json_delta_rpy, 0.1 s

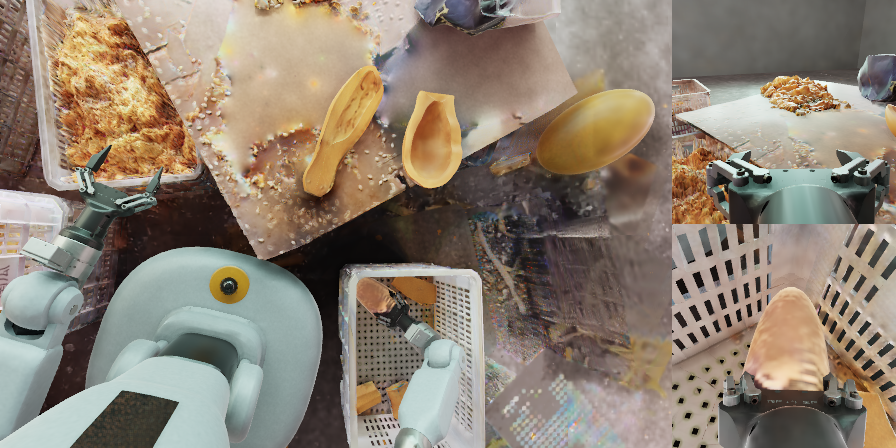R 230 -441 48, 28 51 -81, 93 -36 10, 66. L 423 212 446, 96 -13 -25, -13 -99 1, 102. Camera 344 -112 1162, 7 -12 -99, 26 -96 14

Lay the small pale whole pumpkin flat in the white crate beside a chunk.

{"right": {"position": {"x": 0.0, "y": 0.0, "z": -1.7}, "grip": 0.26}}
